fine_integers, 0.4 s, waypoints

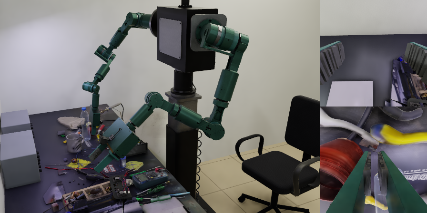R 372 -475 31, 12 -6 -99, 10 99 -5, 9. L 567 451 343, 76 -1 -65, -3 -100 -1, 80. Base. Camera 773 1423 900, -39 -85 -34, -91 42 0
37175,-47466,3116,1459,30163,-778,940,56662,45124,34261,28516,-433,13168,8000,0,0,0

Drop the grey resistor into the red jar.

37107,-47365,3095,1457,30214,-829,1790,56684,45095,34261,28513,-438,13173,8000,0,0,-4
